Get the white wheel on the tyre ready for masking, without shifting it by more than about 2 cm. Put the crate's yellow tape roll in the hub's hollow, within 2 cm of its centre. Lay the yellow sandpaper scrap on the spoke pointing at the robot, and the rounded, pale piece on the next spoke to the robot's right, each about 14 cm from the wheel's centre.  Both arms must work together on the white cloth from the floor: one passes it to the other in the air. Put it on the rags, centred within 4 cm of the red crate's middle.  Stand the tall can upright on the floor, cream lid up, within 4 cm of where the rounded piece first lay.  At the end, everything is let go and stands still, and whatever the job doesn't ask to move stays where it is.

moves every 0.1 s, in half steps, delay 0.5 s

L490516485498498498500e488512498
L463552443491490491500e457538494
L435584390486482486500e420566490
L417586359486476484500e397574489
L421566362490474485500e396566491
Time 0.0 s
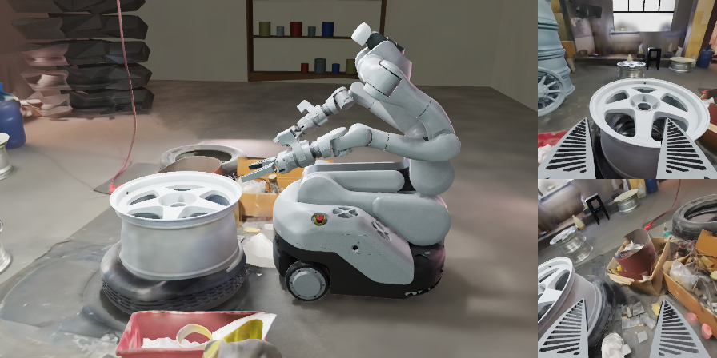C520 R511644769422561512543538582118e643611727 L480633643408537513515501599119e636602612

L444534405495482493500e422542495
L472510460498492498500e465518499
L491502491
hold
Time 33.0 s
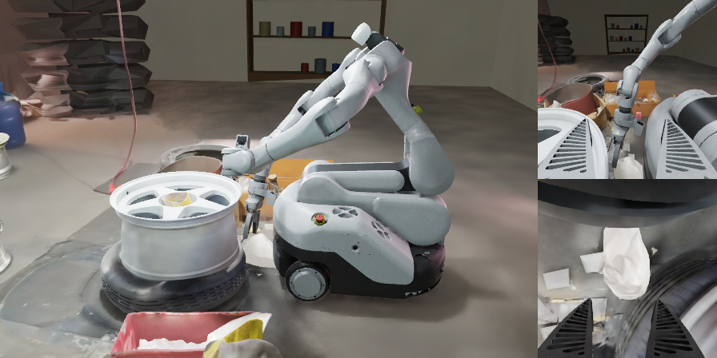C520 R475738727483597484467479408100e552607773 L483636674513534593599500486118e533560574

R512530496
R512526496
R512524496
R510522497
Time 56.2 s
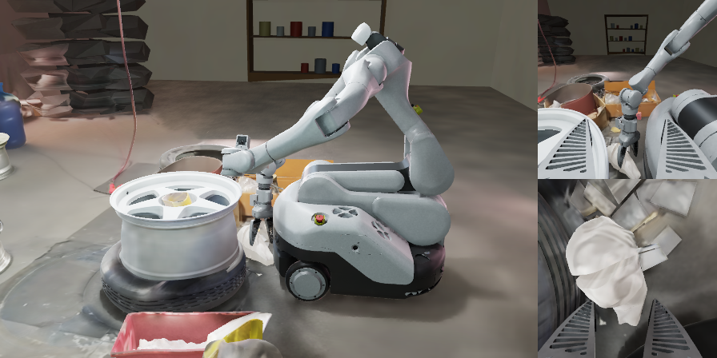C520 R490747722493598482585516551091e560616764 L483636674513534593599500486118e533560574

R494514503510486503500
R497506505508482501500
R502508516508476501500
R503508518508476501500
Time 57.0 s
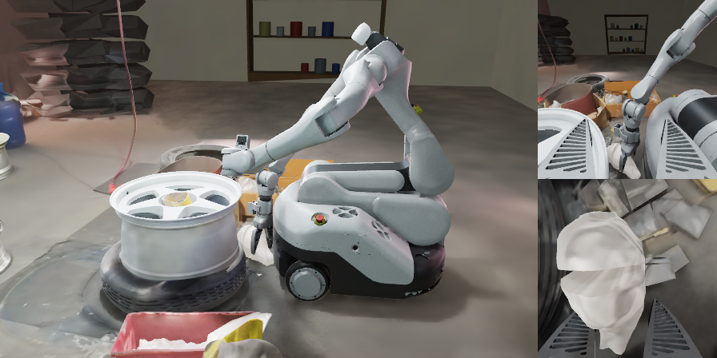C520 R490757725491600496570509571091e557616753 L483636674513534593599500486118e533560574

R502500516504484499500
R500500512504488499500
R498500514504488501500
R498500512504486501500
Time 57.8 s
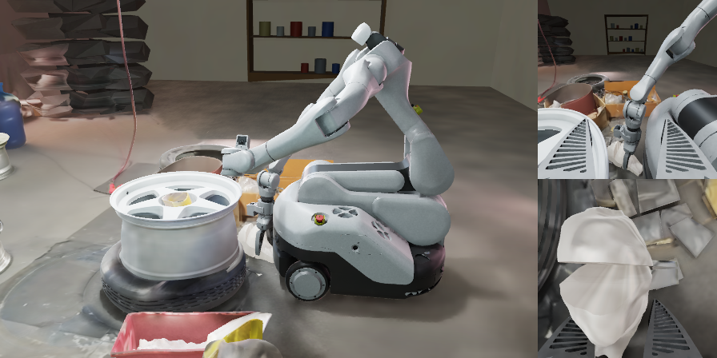C520 R494759730493600499553504584091e555615752 L483636674513534593599500486118e533560574

R497500508502492500500
R497500510502492500500
R496500513504490501500
R497500510504490501500
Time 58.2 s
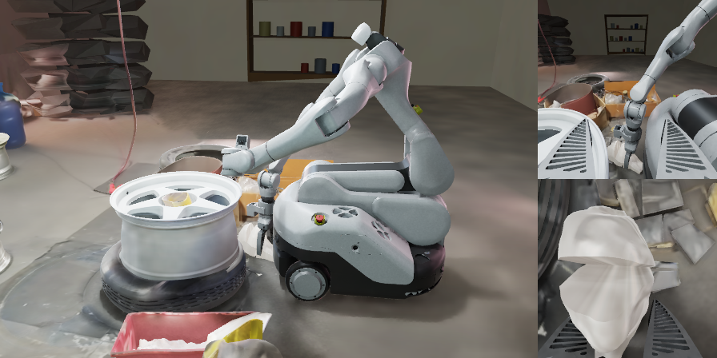C520 R494759732493600500548503588091e554615752 L483636674513534593599500486118e533560574

R497500510504490501500
R497500510502490500500
R497500510502490500500
R496498511504490501500
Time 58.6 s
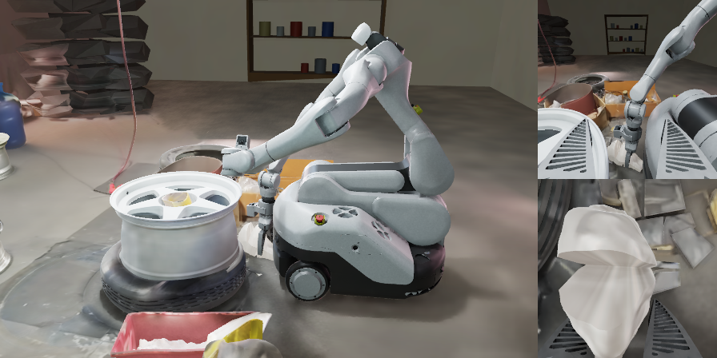C520 R495760733494600501543502590091e554615752 L483636674513534593599500486118e533560574

R497498510504490501500
R495498509502494502500
R493498507
R495498505
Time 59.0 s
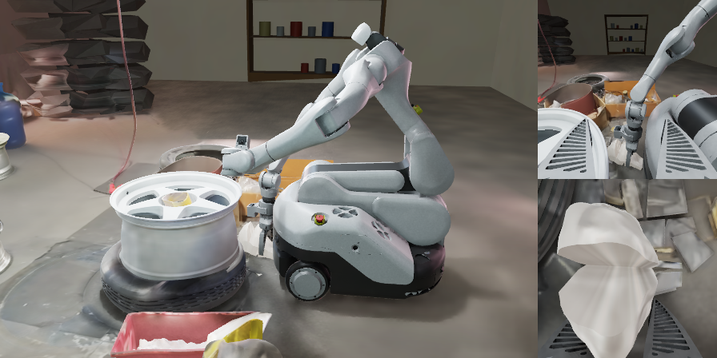C520 R496760735494600502537501593091e554614753 L483636674513534593599500486118e533560574

R495498505
R495498505
R495498505
R496500503
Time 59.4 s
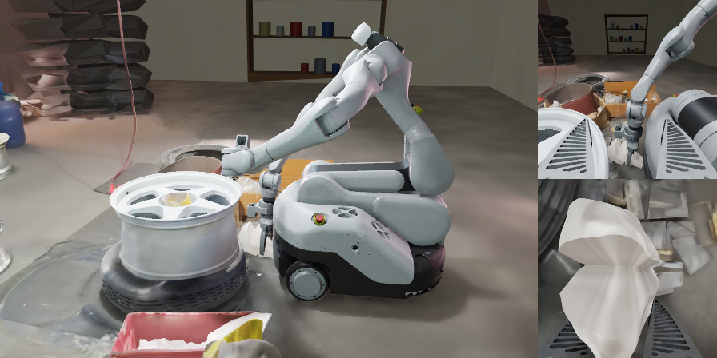C520 R496760735494600502535500594091e554614753 L483636674513534593599500486118e533560574

hold
hold
hold
hold
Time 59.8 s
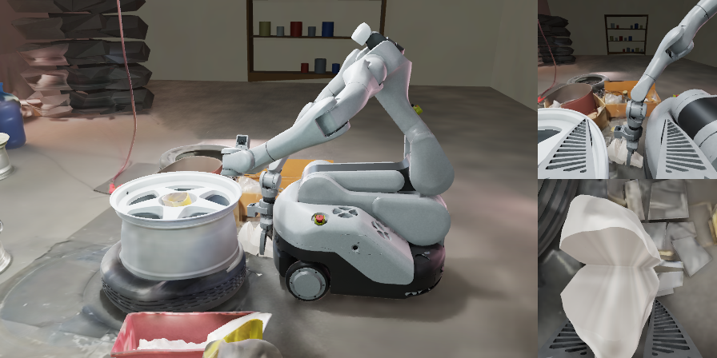C520 R496760736493600502534500594091e554614754 L483636674513534593599500486118e533560574

R502500500
R506498497500500498500
R508498499
R510498497
R509498495
R507496495498502498500
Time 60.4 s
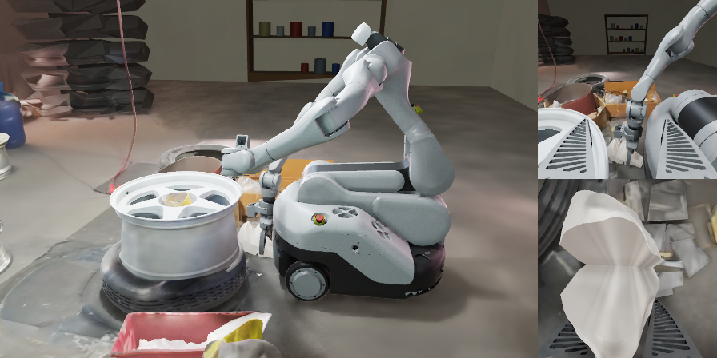C520 R495760736493600503534500594091e554614754 L483636674513534593599500486118e533560574

R507496495
R509498495499500496500
R507498493e498500498
R509496491
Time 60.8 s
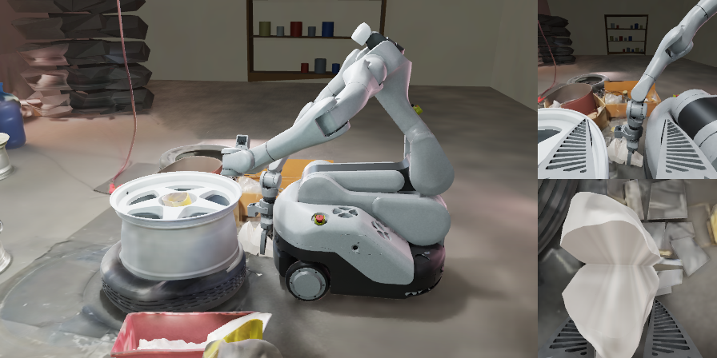C520 R496760736494600503533499594091e554614755 L483636674513534593599500486118e533560574

R505498495498502498493
R502498498498502498493
R502498498498500500486
R501498494498500500486
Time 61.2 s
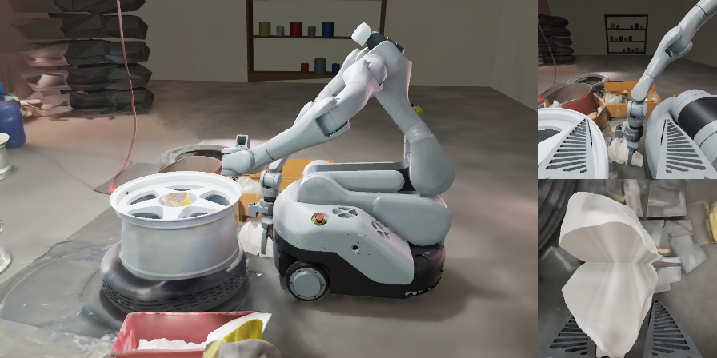C520 R498759736495600503533499594091e554614756 L483636674513534593599500486118e533560574

R500500498500502500486e501502496
R502500498500502498486
R507502495500500498486
R506502497500498498486
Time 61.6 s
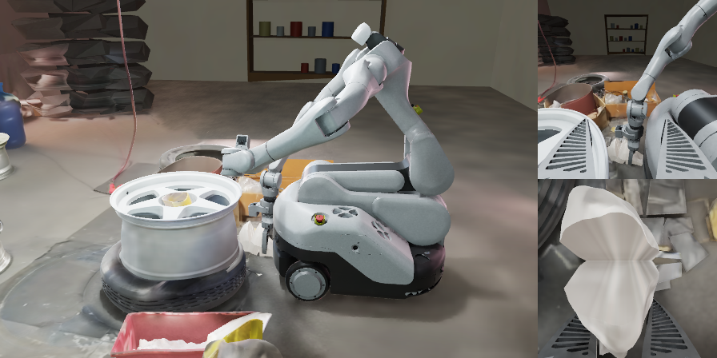C520 R498759735495600502533499594076e554614756 L483636674513534593599500486118e533560574

R504500497500500500493
R504500497500500500493
R500502500500500500493
hold
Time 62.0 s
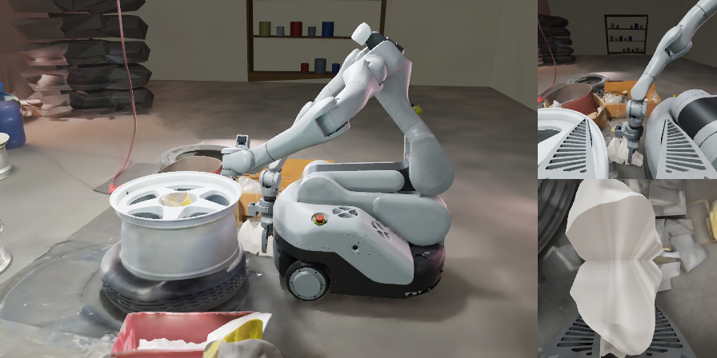C520 R498759735496600503534499594068e554614756 L483636674513534593599500486118e533560574

hold
hold
hold
R498490502
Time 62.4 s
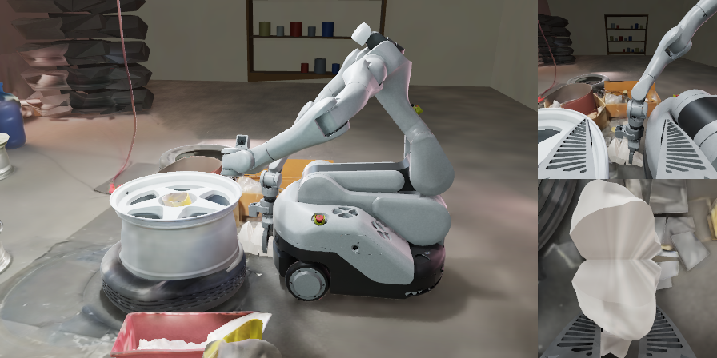C520 R498759735496600502534499594068e554614756 L483636674513534593599500486118e533560574

R497480505
R491476507
R485474508
R487482506
R488490504
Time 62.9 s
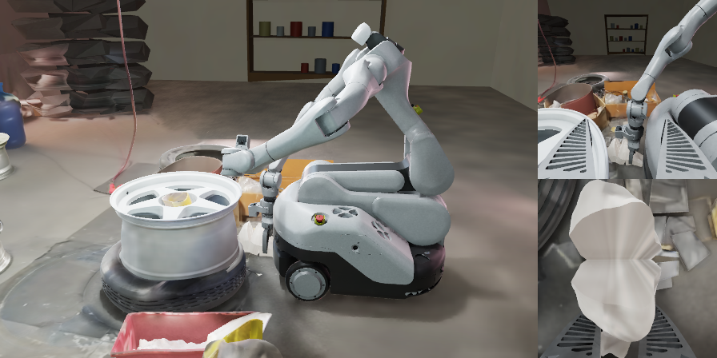C520 R499759735496600502533499594068e554614757 L483636674513534593599500486118e533560574

R490496501
R490496501
R492496501
R492496501
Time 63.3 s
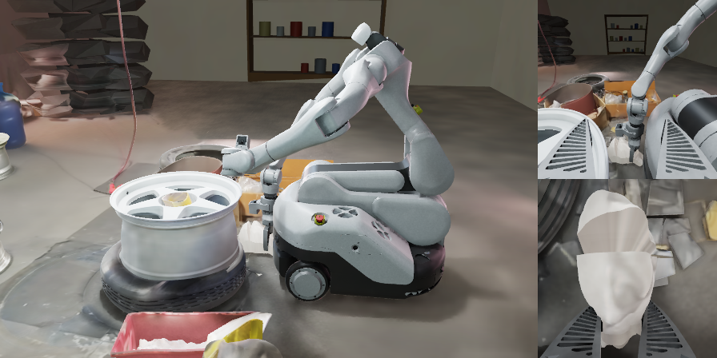C520 R499755735496600502533499594068e554613762 L483636674513534593599500486118e533560574

R494496501
R496498501
hold
hold
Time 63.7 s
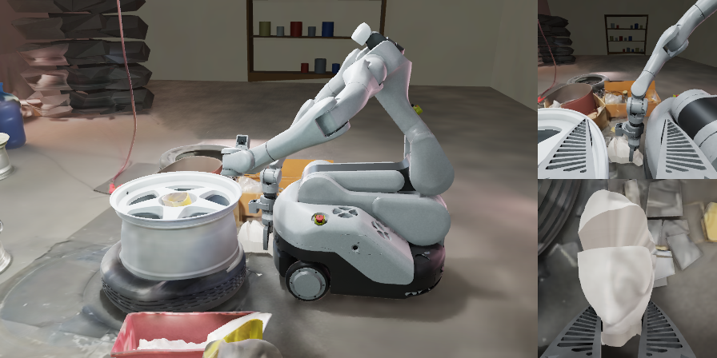C520 R499755735496600502533499594068e554613762 L483636674513534593599500486118e533560574

hold
R497488505498496502490 L500496500
R495478509498490502490 L500492500
R494474517499488504490 L500488502
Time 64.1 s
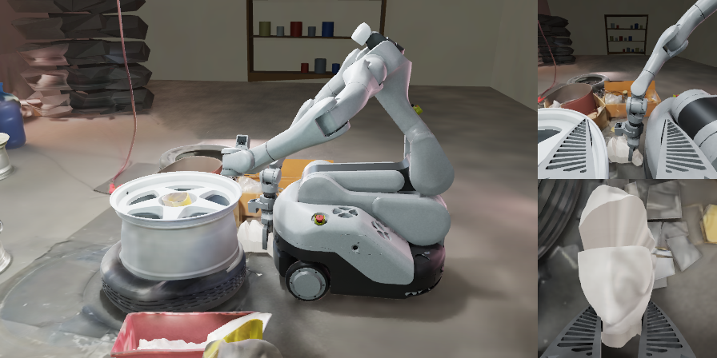C520 R498754736496600502533499594068e554612763 L483636674513534593599500486118e533560574

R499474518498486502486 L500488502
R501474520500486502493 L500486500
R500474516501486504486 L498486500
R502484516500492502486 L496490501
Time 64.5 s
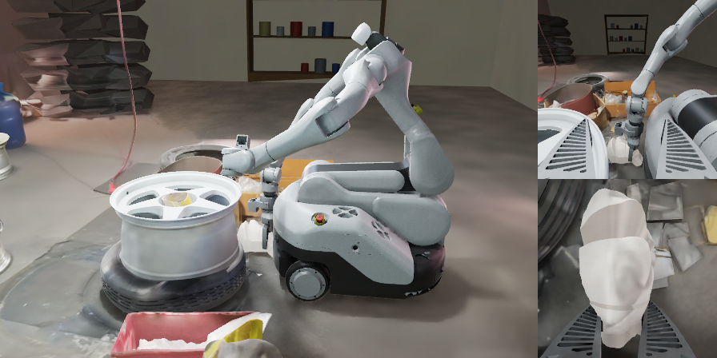C520 R497752735495600501531501595055e554611766 L483636674513534593599500486118e533560573

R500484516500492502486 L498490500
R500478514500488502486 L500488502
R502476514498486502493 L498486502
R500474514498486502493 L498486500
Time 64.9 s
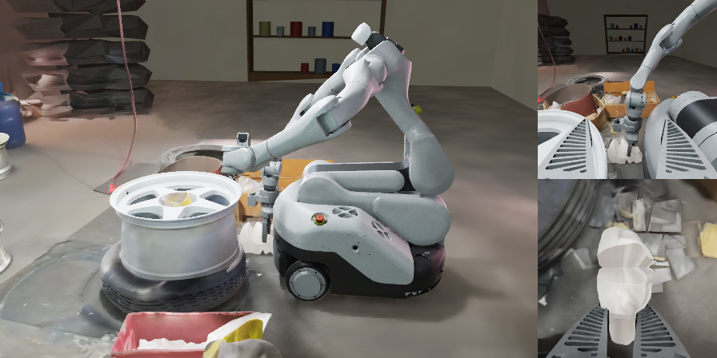C520 R496746737492600499523503597043e554608774 L483634674513534593599500486118e534558573

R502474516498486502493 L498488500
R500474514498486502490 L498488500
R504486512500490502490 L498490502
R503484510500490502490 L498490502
